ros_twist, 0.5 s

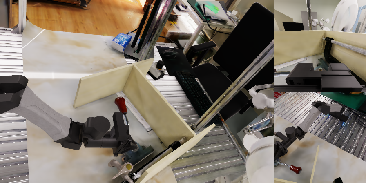R 702 -166 43, 99 -10 -8, -10 -99 0, 11. Camera 325 -509 765, 45 57 -68, 89 -30 34

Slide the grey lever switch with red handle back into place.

twist: {linear: {x: -0.004, y: -0.011, z: 0.000}, angular: {x: 0.00, y: -0.01, z: 0.12}}
gripper: {position: 0.000}
